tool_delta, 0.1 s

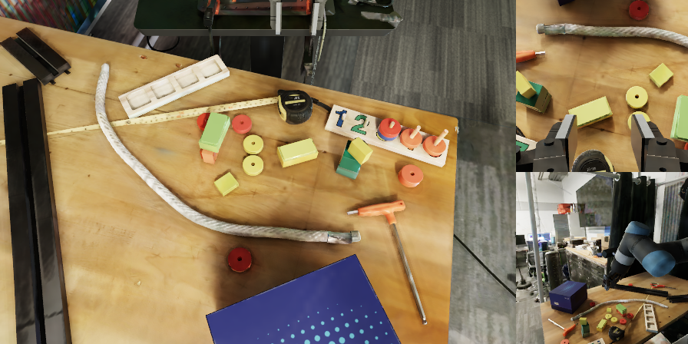R 47 309 371, -1 88 -48, -100 2 5, 35. Camera 559, 0 89 45, 100 0 0

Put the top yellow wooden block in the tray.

R504446529527530462499
